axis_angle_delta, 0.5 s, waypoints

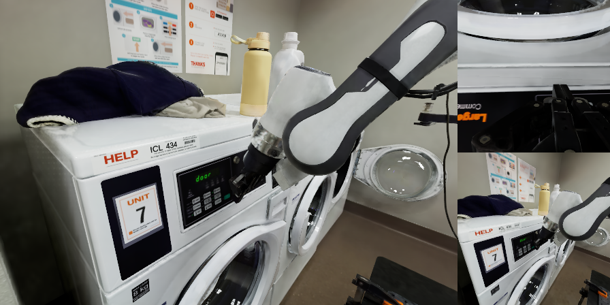R 507 38 -166, 39 4 -92, 0 100 5, 0. Camera 207 445 136, 60 -73 -34, -76 -65 6

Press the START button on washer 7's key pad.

position: -7.5 0.5 4.2; rotation: 0.44 -0.82 0.38 0.7; gripper: 6.3
